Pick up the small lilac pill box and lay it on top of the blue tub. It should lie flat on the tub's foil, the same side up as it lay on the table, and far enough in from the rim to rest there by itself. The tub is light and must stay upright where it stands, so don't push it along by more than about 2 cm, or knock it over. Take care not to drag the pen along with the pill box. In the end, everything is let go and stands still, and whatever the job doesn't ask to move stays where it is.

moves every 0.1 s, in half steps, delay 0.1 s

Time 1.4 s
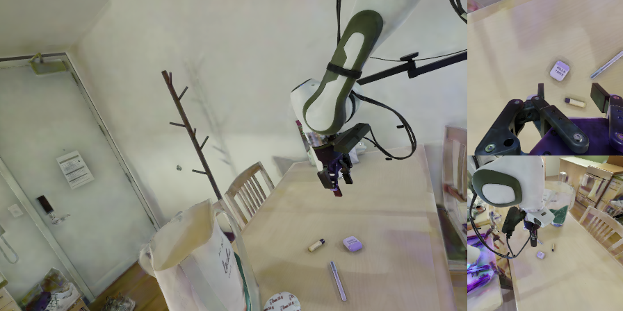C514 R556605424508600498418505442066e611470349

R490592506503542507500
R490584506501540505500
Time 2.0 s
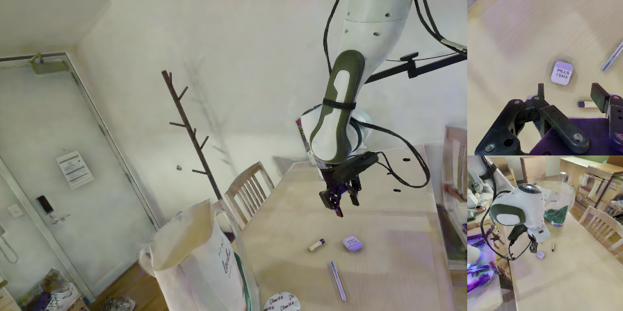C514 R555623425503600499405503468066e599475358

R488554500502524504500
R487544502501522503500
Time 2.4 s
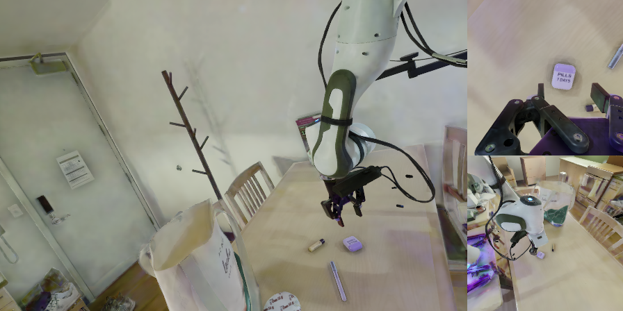C514 R554631425502600499403502477066e594478362

R486530503501516503500
R488526505501514503500
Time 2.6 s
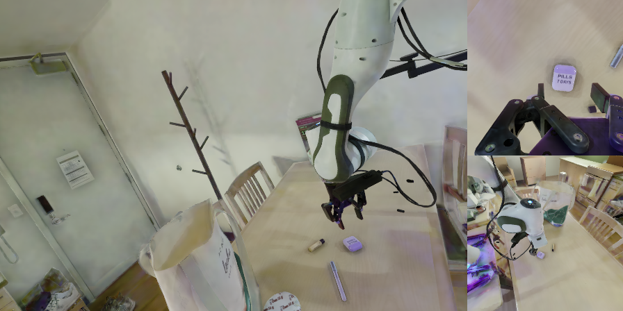C514 R554633424502600500402502481066e593479363

R487522506501514503500
R487522506501514503500
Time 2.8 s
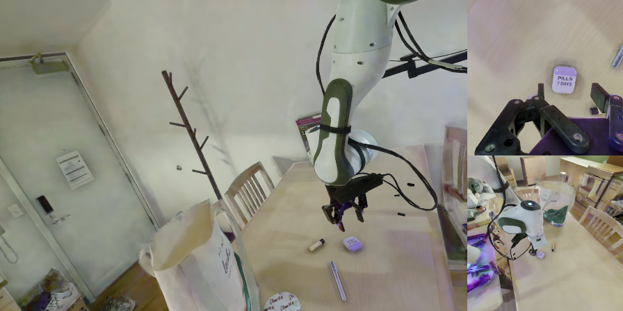C514 R554635424502600500401502483066e591480363

R486522508501514503500
R487518506501510503500
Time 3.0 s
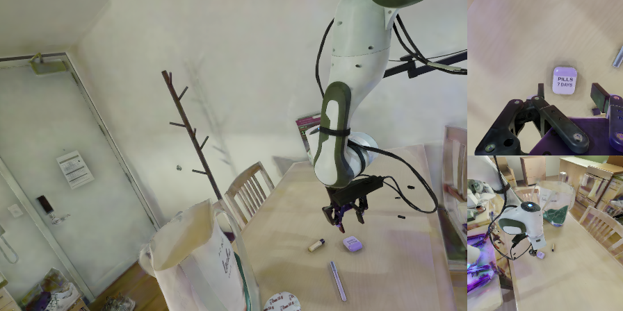C514 R554636424502600500401502486066e590481364

R489514507501508503500
R489508507501506503500
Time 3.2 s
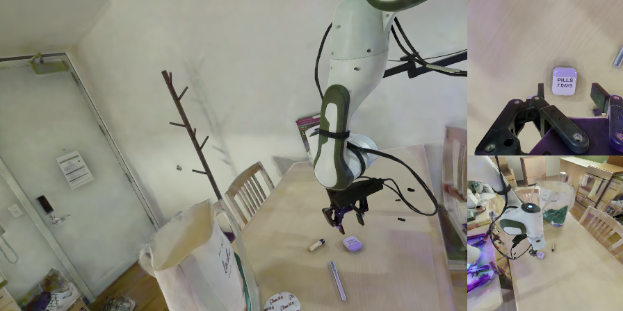C514 R554637424502600500401502487066e590481365

R490504508501506503500
R491502507501506503500
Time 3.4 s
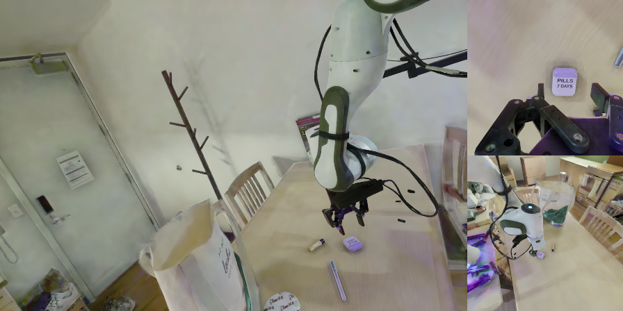C514 R554638424502600500401502487066e589482365

R491500507499506502500
R492502505
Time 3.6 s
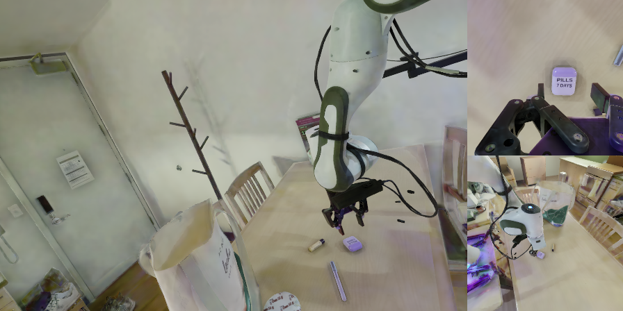C514 R553638425501600501401501488066e589482365

R495502504
hold
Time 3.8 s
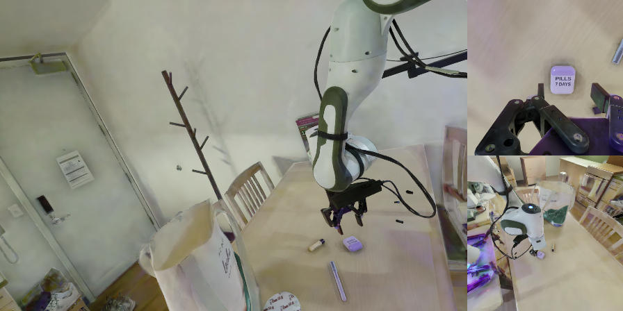C514 R552638425501600501401501489066e589482365

hold
hold
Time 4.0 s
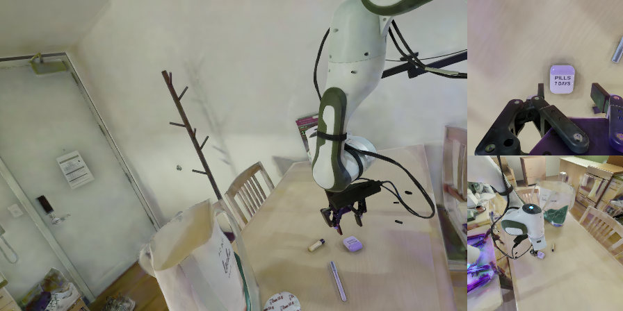C514 R552638425501600501401501490066e589482366

hold
hold
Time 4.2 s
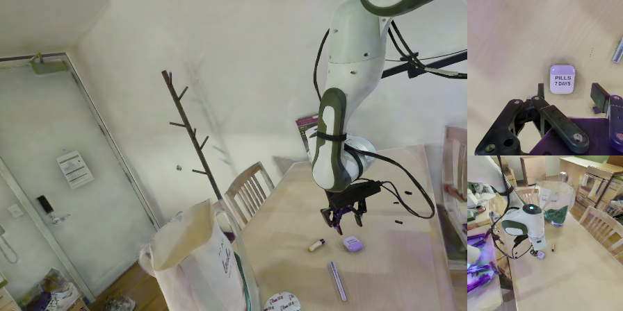C514 R552638425501600500401501490066e589482366

hold
hold
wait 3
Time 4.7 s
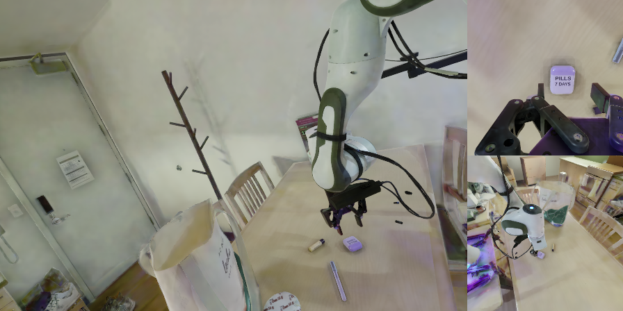C514 R552638425501600500401501490066e589482366

hold
R497524501
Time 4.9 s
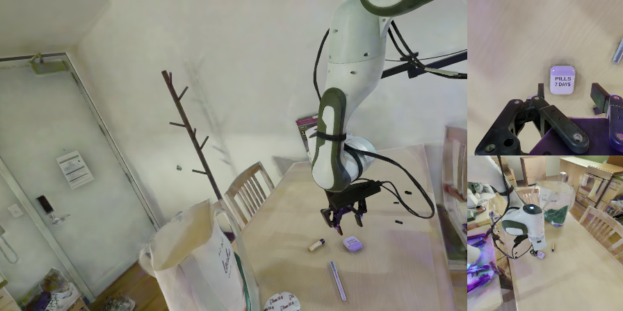C514 R552638425501600500401501490066e589483366

R495546501
R493564503
R493568508
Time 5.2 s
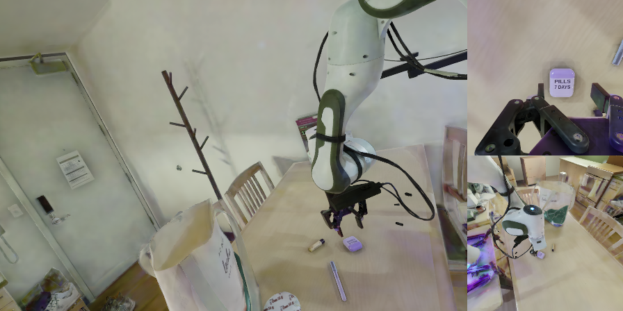C514 R552641424501600498400501491066e587484367

R497564512
R498556515505496503500
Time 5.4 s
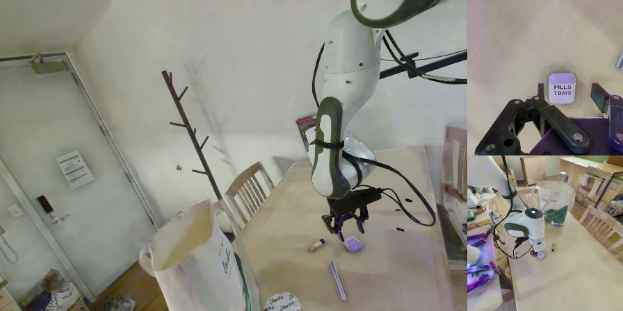C514 R552646424502600498400501492066e585487370

R498544515505496503500
R498536515505496503500
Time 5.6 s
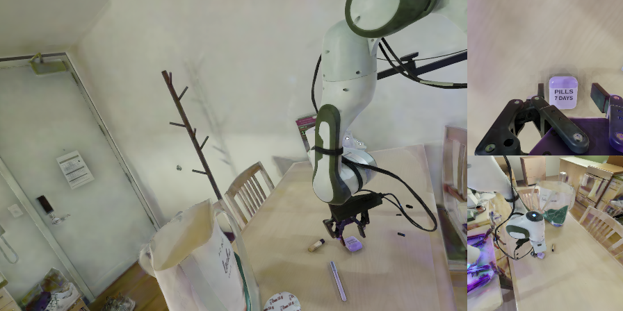C514 R552649424501600498400501492066e583489372

R499530513505494503500
R499524513505494503500
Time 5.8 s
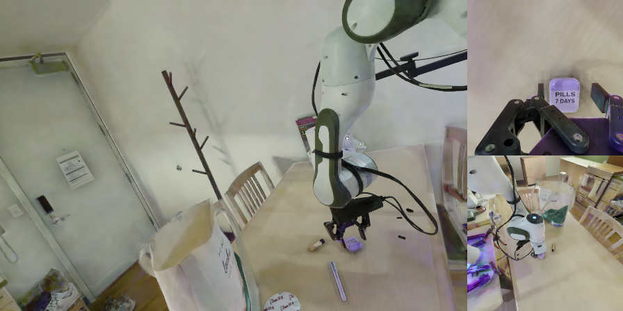C514 R551651424501600498400501492066e583490373

R500524512506494501500
R500524512506494501500
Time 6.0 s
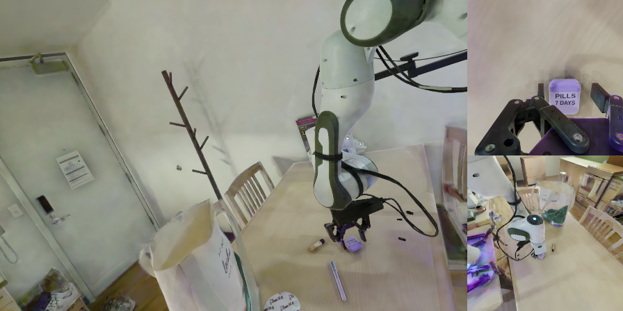C514 R551652424501600498400501492066e582491374

R498522511506496501500
R498518511503496502500
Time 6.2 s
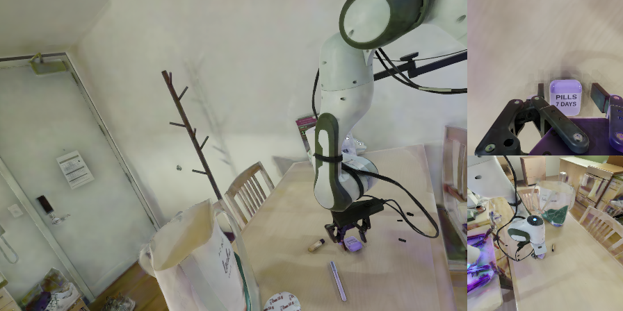C514 R551653424501600498400501492066e582492375

R500514512503496502500
R500510512505494503500
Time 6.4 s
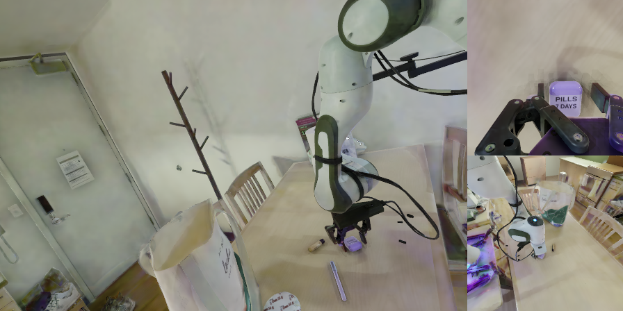C514 R551654424501600498400501492066e581493375

R503506511506494501500
R501506510506494501500
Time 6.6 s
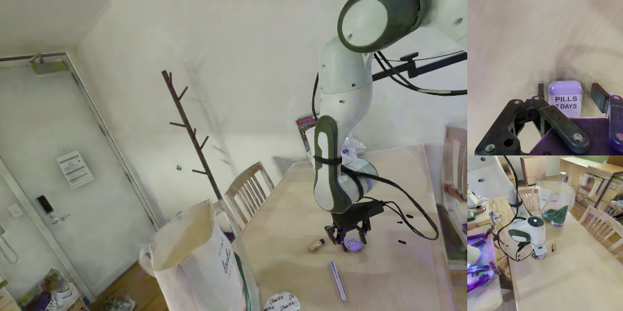C514 R551654424501600498400501492066e581493375

R502506508504494500500
R503506507
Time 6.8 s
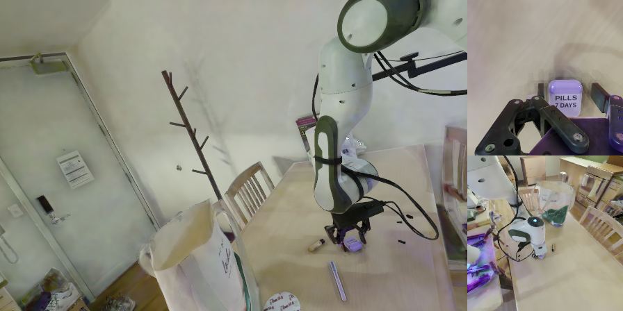C514 R551654425501600499400500491066e581493376

R502504504
hold
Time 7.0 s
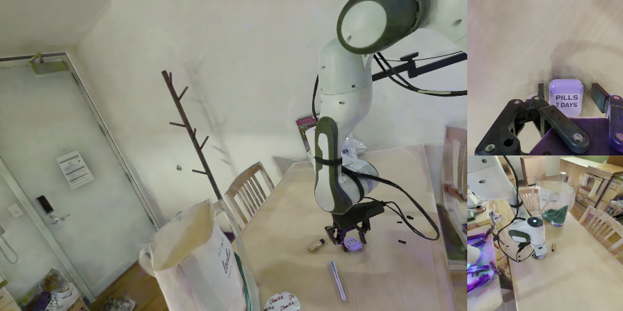C514 R551655425500600499401500490066e581493376

hold
hold
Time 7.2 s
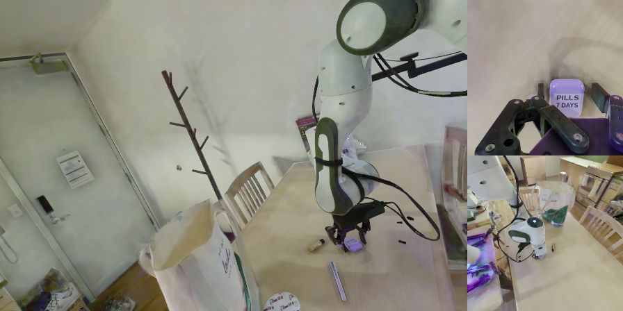C514 R551655425500600500401500489066e581494376

hold
R500498500500502500460
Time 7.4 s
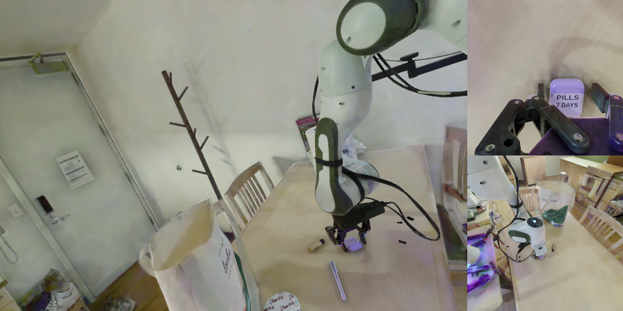C514 R551655425500600500401500489066e581494376

R500498500500502500460
R500498500500500500460
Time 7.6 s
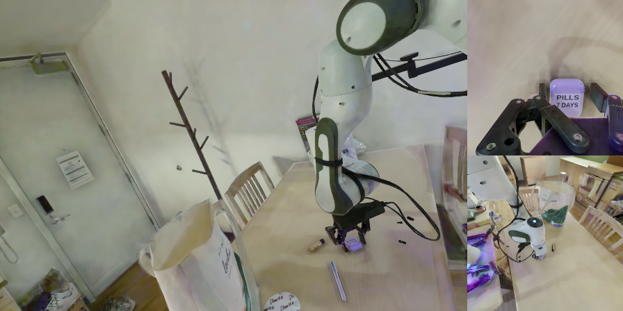C514 R551655425500600500401500490053e581494376

R500498500500500500460
R500498500500500500460
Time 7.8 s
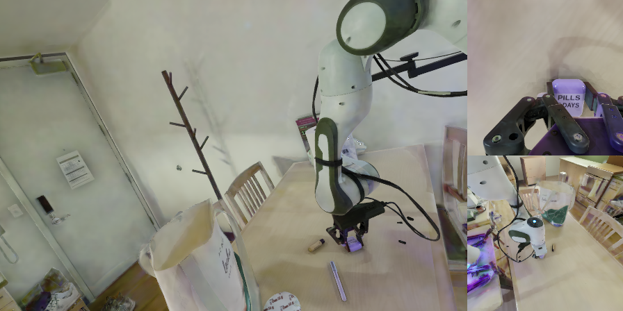C514 R551655425500600500401500490044e581494376

R500498500500500500460
R500498500500500500460
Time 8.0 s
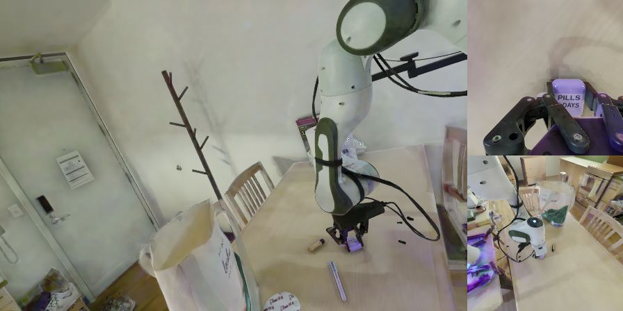C514 R551655425500600500401500490044e581494376

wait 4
R498478499
R498458496
R488416486500494500490
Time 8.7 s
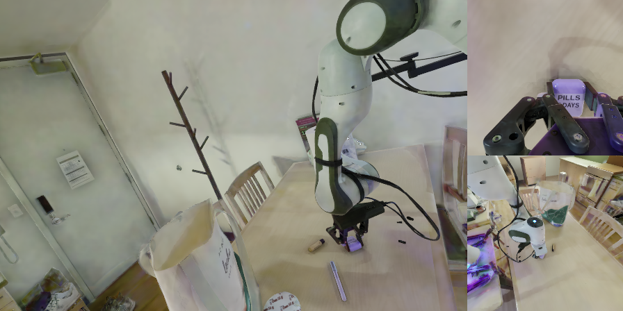C514 R551654426500600501401500489044e581493375

R478378471498490499490
R465352449497482501490
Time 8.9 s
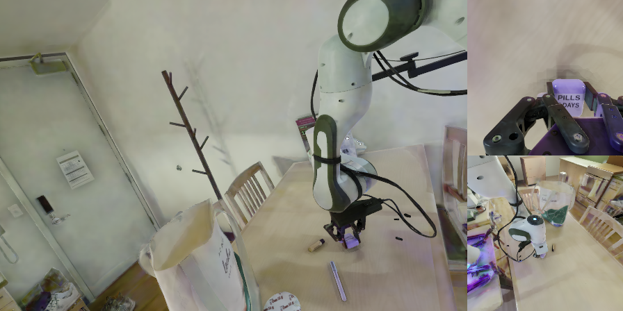C514 R549649427500600502401500487044e582490371

R460340434496478500490
R458366422497478498490
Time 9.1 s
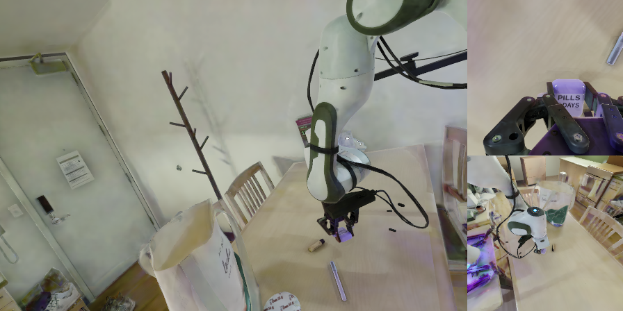C514 R544638424499600501402499481044e585484365

R460398418498480496490
R464428420498482496490
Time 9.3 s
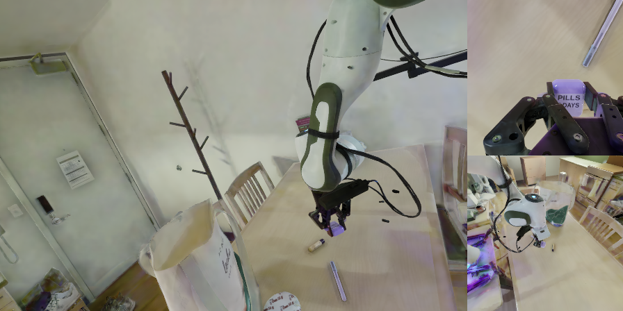C514 R538629419498600501403498475044e590479359

R482458440499488495490
R478478443499490495490
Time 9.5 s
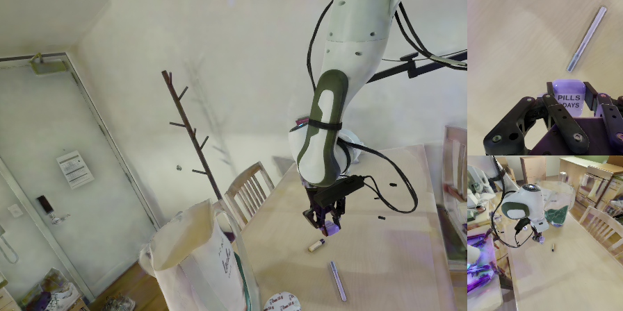C514 R534625414498600500404498470044e592477356

R470490440499488495490
R457494432499486495490
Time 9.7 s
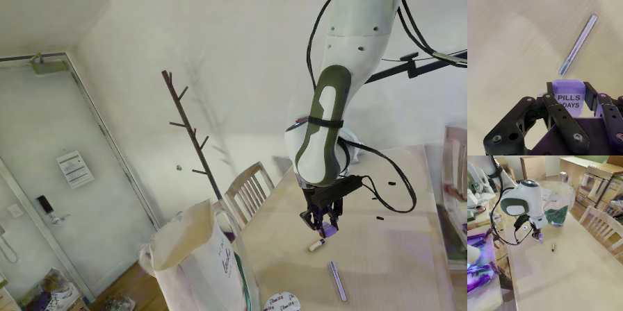C514 R532624411498600500405498468044e592476354

R465494445500488496490
R458496445501488494490
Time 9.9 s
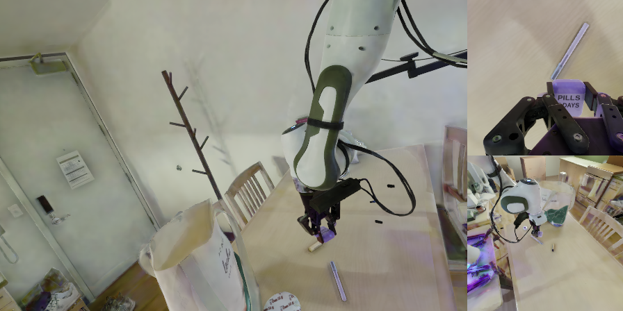C514 R528624406498600500407498464044e591476353

R455500447501488494490
R443502443501486494490
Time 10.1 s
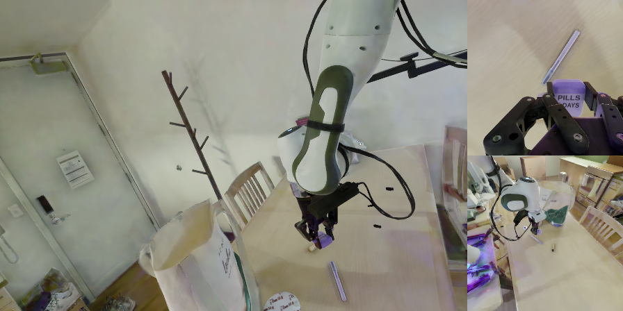C514 R524624402498600500408498460044e590476352

R455504455500490496490
R450508454501488494490
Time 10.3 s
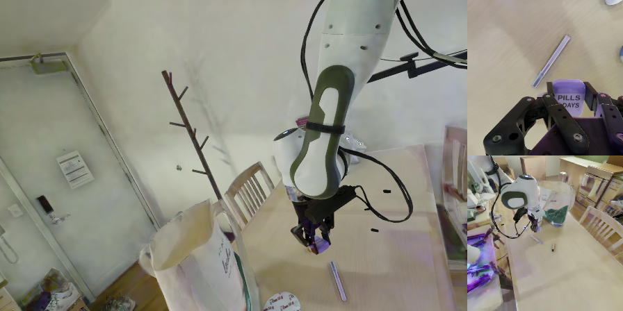C514 R520624397497600500410498457044e590477351

R449514453501488494490
R440516448501486494490
